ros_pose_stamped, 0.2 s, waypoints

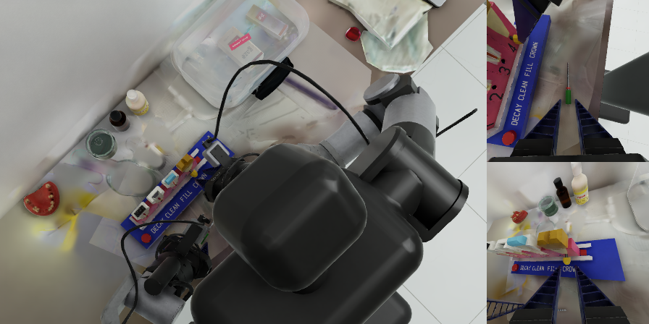R 292 -26 56, 66 33 -67, 13 -93 -33, 29. L 187 80 29, 14 -55 -83, -97 -25 0, 29. Camera 55 67 1439, 14 -13 -98, -69 -72 0
right_pose: {position: {x: 0.2915, y: -0.0257, z: 0.0564}, orientation: {x: -0.914, y: 0.001, z: -0.362, w: 0.181}}
right_gripper: {position: 0.0288}
left_pose: {position: {x: 0.1869, y: 0.0800, z: 0.0294}, orientation: {x: 0.755, y: -0.586, z: 0.232, w: 0.182}}
left_gripper: {position: 0.0293}

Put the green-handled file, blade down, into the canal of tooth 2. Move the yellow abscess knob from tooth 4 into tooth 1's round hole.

right_pose: {position: {x: 0.2977, y: -0.0217, z: 0.0537}, orientation: {x: -0.913, y: 0.001, z: -0.365, w: 0.182}}
right_gripper: {position: 0.0301}
left_pose: {position: {x: 0.1871, y: 0.0772, z: 0.0232}, orientation: {x: 0.753, y: -0.588, z: 0.232, w: 0.181}}
left_gripper: {position: 0.0298}
